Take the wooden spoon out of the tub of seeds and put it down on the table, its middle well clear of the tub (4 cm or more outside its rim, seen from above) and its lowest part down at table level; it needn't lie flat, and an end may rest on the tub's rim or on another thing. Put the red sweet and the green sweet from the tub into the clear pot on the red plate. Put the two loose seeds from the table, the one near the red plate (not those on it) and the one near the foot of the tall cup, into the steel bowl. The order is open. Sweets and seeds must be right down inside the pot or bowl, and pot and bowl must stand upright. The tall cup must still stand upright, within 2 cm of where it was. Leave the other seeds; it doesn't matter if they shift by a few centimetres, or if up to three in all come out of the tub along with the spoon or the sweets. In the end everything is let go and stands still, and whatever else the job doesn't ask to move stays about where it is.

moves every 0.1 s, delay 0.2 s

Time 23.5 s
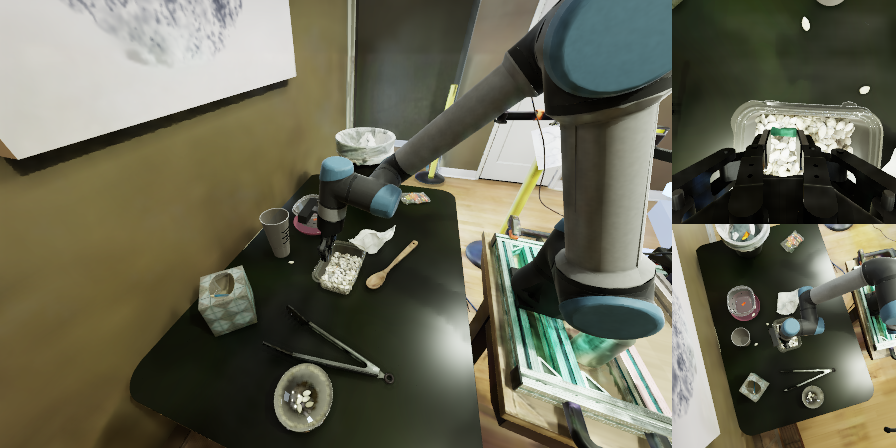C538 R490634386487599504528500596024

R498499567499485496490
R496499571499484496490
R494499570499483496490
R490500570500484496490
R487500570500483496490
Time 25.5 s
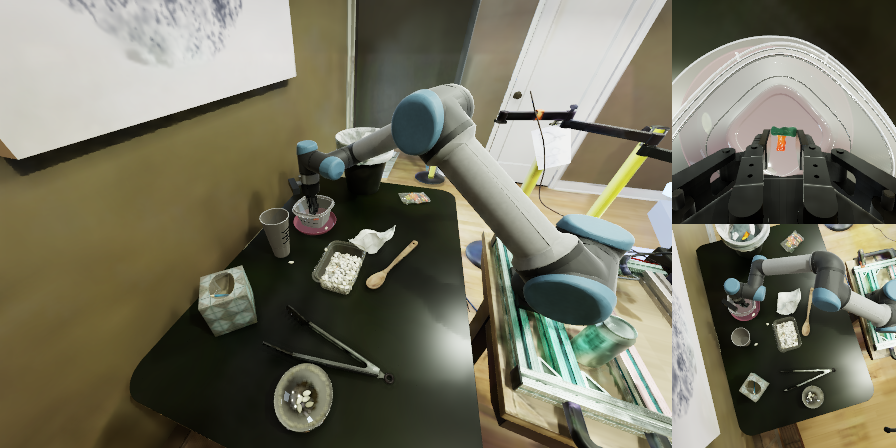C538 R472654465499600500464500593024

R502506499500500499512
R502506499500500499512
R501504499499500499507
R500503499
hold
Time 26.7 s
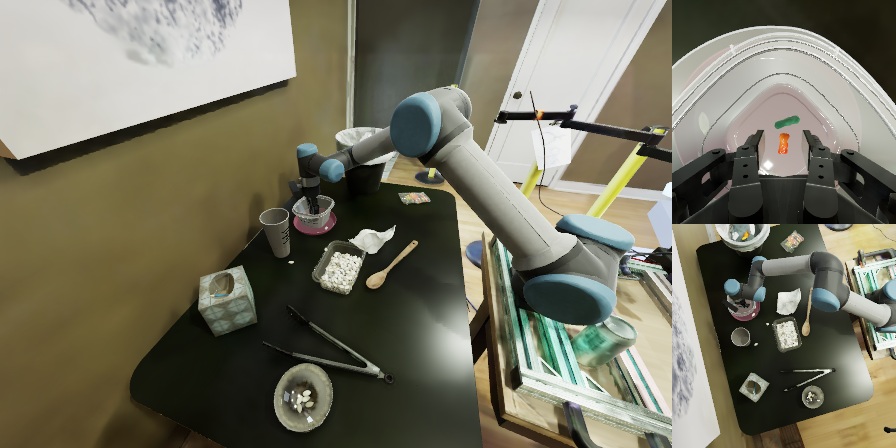C538 R473654464501600499465501593036

R493438482501478501500
R490442472501468501500
R489451462500457500500
R491457459500454500500
R500468457500449500500
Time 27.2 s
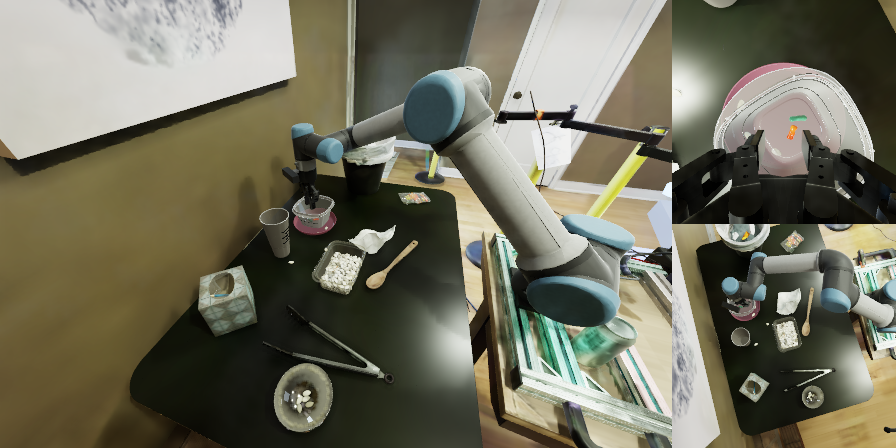C538 R470632455501600500434501575036

R509475457500447501500
R518491459500448501500
R521501462500451501500
R518523471500464500500
R513538480500475500500
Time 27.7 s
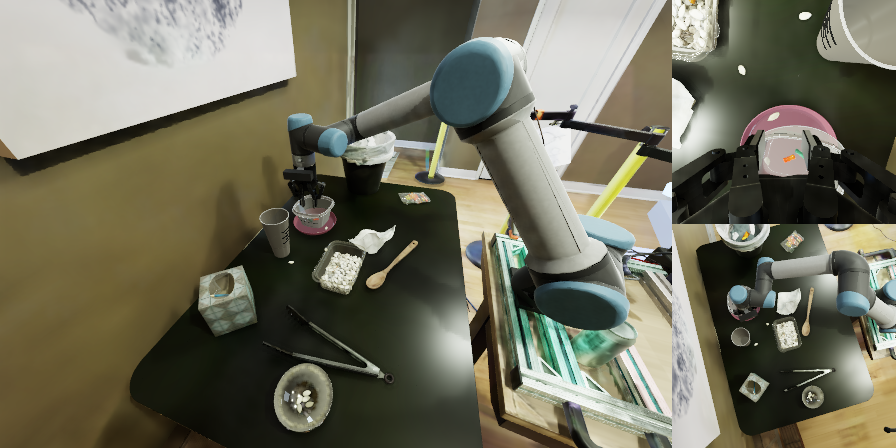C538 R475626437501600499400501506036

R505549491501489501500
R502552496501494501500
R500541499
R500531499
R500514499
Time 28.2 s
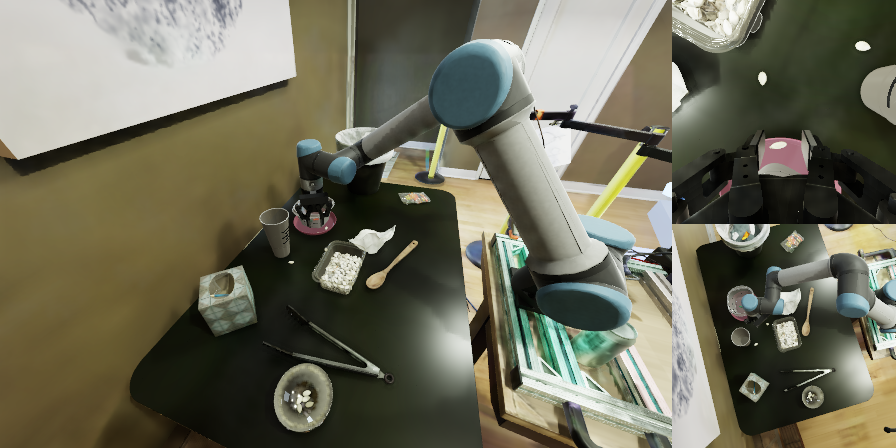C538 R478645433500600500401500483036

R500506499
hold
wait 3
R504502493
R509505488
R519511475
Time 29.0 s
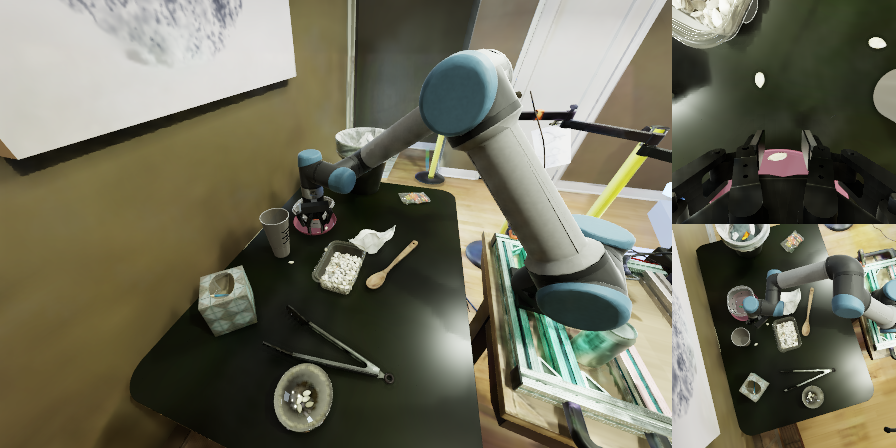C538 R478649432500600500401500483036

R525514468
R521518472
R513520483
R504516494
R502513497
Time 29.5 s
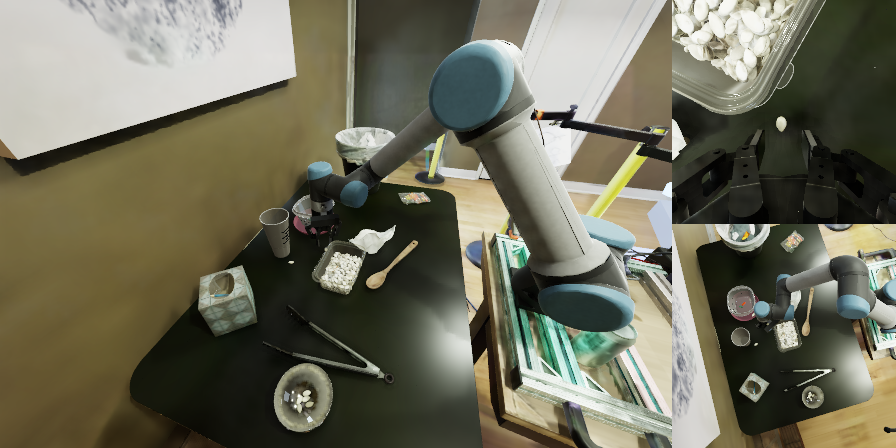C538 R487657421500600500401500483036

R499506500
R500503500
hold
hold
hold
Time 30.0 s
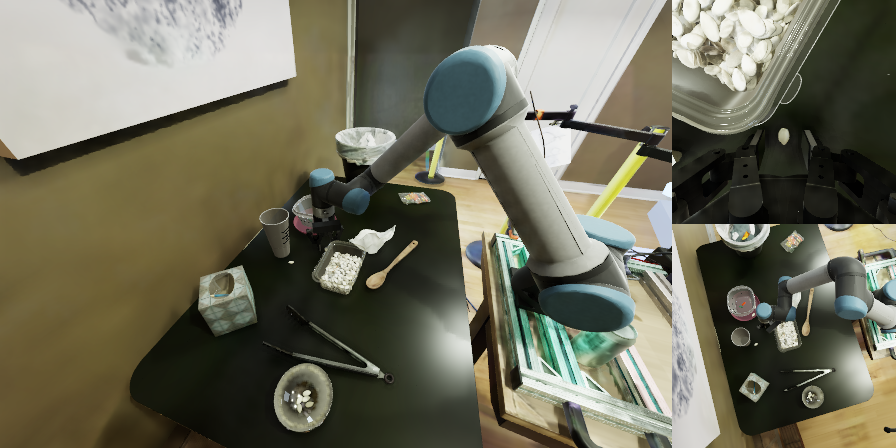C538 R487660420500600500401500483036

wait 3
R499500500500501500464
R499500500500501500464
R499500500500501500465
R500501500500500500481
R500501500500500500490
R500500500500500500490
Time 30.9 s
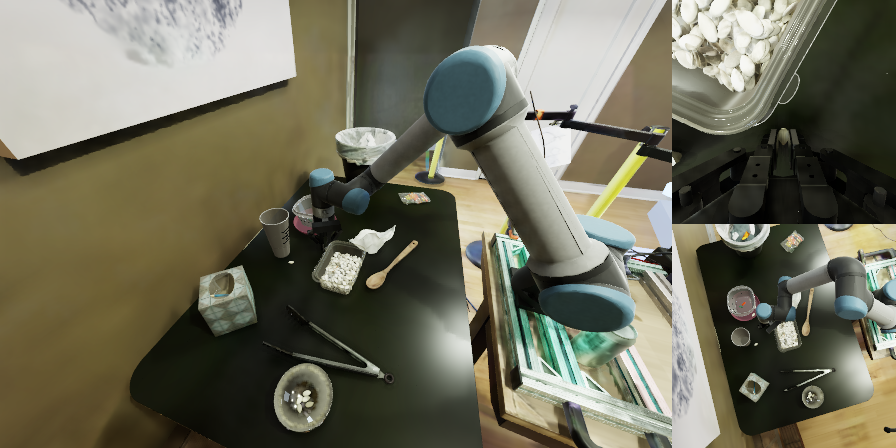C538 R487660420500600500401500484010

R500496500500500500490
R500492500
R500477500
R500463500
R499461501
R499469501
R499483501
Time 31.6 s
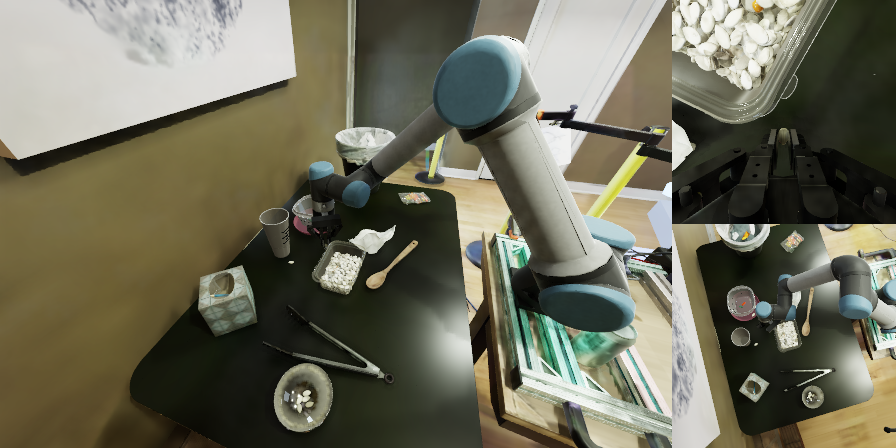C538 R487650420500600500401500484010

R499490501
R499496501
R499496501
R499497501
R499497501
R500497500
R500498500
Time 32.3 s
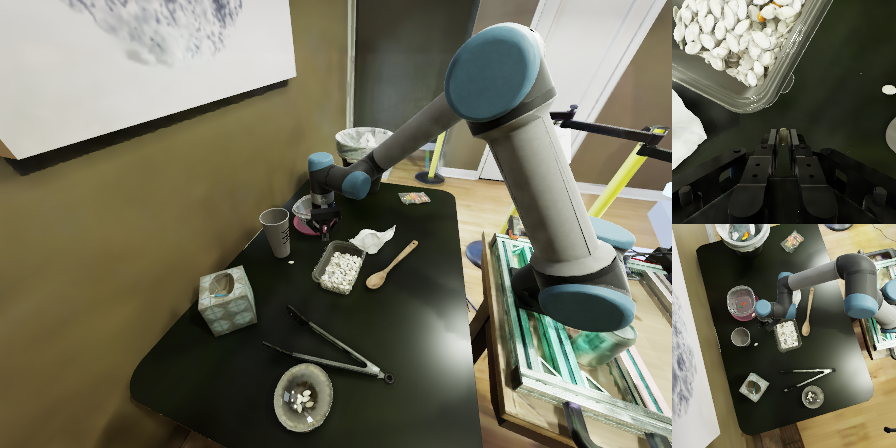C538 R487647420500600500401500484010

hold
hold
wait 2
R500494500
R500486500
R500472492500499500490
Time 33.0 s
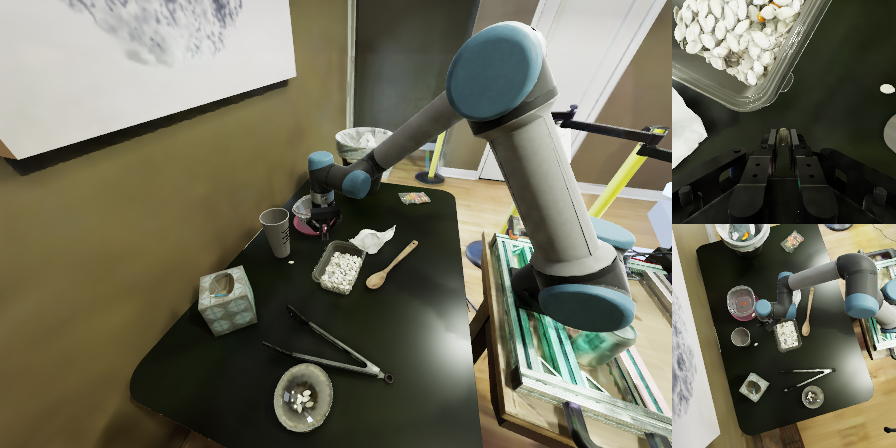C538 R487646420500600500401500484010

R499463485500498500490
R497468464500495500490
R496480448500492500490
R496492432500490500490
R496495428500489500490
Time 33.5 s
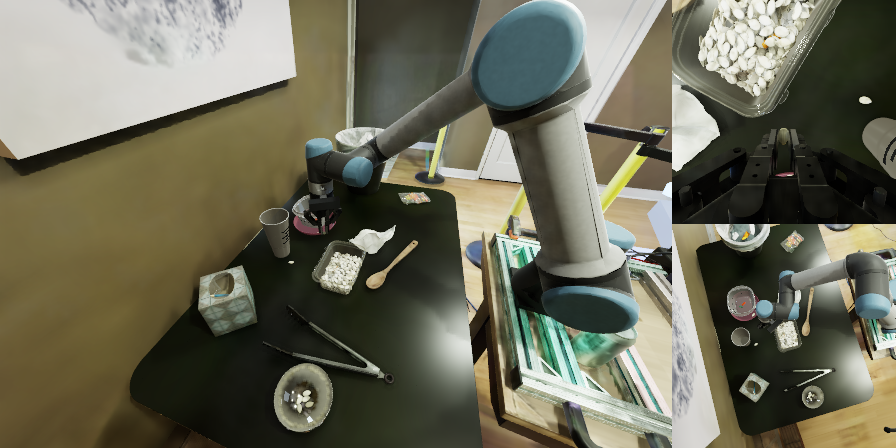C538 R486634410500600500402500478010

R496497425500489500490
R496497426500489500490
R496497426500489500490
R495497425500489500490
R495497425500489500490
